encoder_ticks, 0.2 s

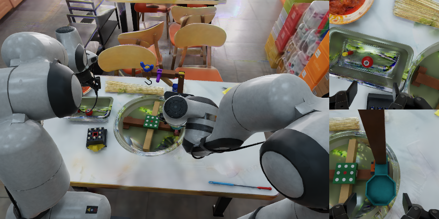R joints 14 -2 17 -146 -56 162 88, 457 -11 162, 50 -3 -87, -9 -100 -2, 80. L joints 3 13 11 -116 -2 131 1, 577 426 178, 2 2 -100, 24 -97 -2, 65. Camera -120 -2 952, 63 5 -78, 8 -100 0
2208,2029,2237,383,1406,3889,3050,80,2085,2200,2171,724,2030,3534,2060,65

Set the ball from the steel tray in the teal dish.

2208,2029,2237,383,1406,3889,3050,80,2107,2239,2175,714,1993,3590,2062,65
